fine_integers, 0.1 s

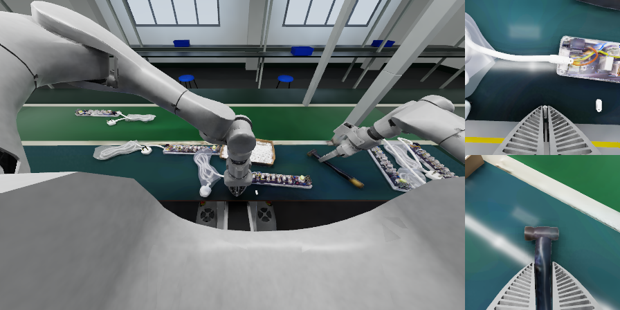R 223 -469 32, 29 18 -94, 53 -85 1, 25. L 31 5 22, 0 0 -100, 3 -100 0, 5. Base. Head 0 48. Camera -236 26 568, 67 0 -74, 0 -100 0
22297,-46902,3196,-28922,-8272,-5109,2530,3139,461,2240,31404,502,5,473,0,0,0,0,8315

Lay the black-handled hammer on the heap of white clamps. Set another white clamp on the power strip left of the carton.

22024,-46471,6465,-28871,-8237,-4993,0,2913,249,4819,31274,-2435,-99,67,-25,1,4,0,8305
